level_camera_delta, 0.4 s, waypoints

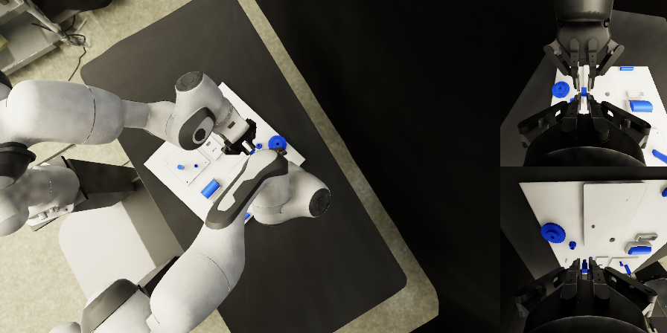R 28 1070 81, -41 83 38, -69 -1 -72, 19. L -3 1062 109, 42 82 -39, -69 0 -72, 12. Camera 1176, 0 100 5, 100 0 0

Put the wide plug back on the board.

R500500499499500500481 L500500500500500500491
